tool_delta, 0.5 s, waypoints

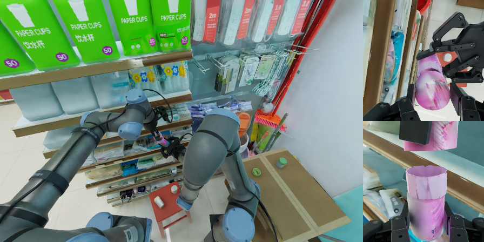R -134 732 526, -72 21 66, 59 -33 74, 41. L -154 643 505, 11 98 14, 46 7 -88, 47. Camera 1786, -2 72 69, 100 3 0

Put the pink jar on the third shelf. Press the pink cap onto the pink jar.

R513500498501500500460 L498500502501501500460
